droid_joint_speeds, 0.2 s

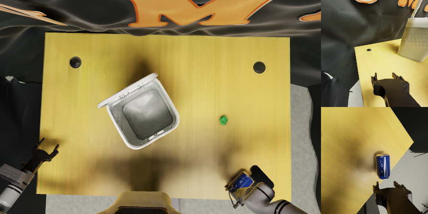R joints -140 -30 -2 -127 -98 -41 -89, 32 -378 99, -29 -3 -96, -71 -66 24, 64. L joints 15 -112 24 80 106 100 -92, 232 424 112, 75 -31 -59, -39 -92 -1, 64. Camera 351 -59 1134, 5 0 -100, 2 -100 0

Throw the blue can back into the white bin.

[-0.05, -0.11, -0.02, 0.07, -0.09, 0.00, 0.02, 0.00, 0.00, 0.00, 0.00, 0.00, 0.00, 0.00, 0.00, 0.00]
